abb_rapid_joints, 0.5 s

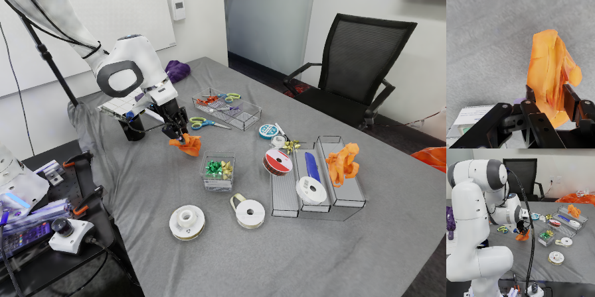R joints 18 19 -30 -142 -5 169 45, 509 -132 101, 15 -20 -97, 77 64 -1, 36. Camera 301 -730 599, 38 63 -68, 81 -58 -8
MoveAbsJ [18.3,19.0,-29.6,-141.5,-5.4,169.1,44.6], vmax, fine, tool0;
g_MoveTo 35.7;

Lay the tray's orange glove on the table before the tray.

MoveAbsJ [16.3,22.9,-27.5,-140.0,-4.4,173.2,44.6], vmax, fine, tool0;
g_MoveTo 0.0;
